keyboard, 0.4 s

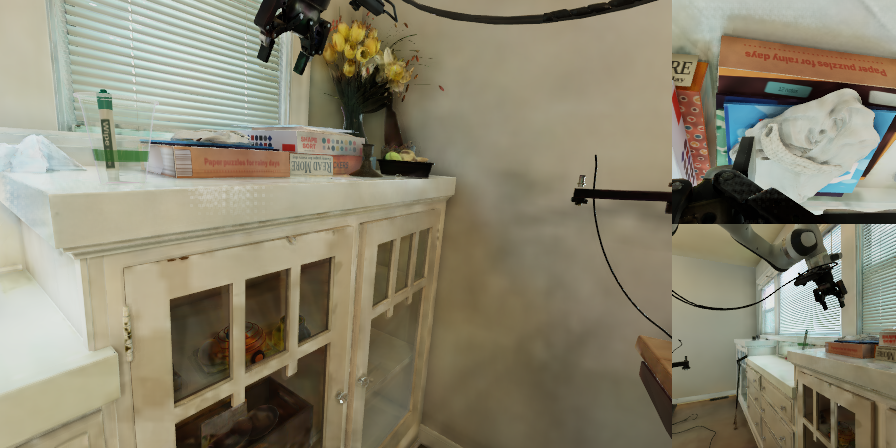R -109 -140 676, -38 89 24, -56 -2 -83, 88. Camera 63, 1 20 98, 100 -6 0

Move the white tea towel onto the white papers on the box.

> a35 f4 w15 i3 j4
